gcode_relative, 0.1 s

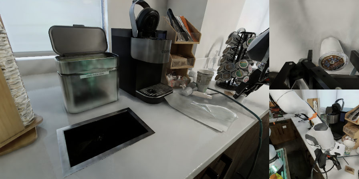R 454 -321 33, 31 -10 -94, 25 97 -2, 71. Camera 276 484 329, 74 -53 -42, -56 -82 4

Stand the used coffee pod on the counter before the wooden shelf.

G91 G1 X0.0 Y0.0 Z0.0 A0.0 B0.0 C0.0 S70.6
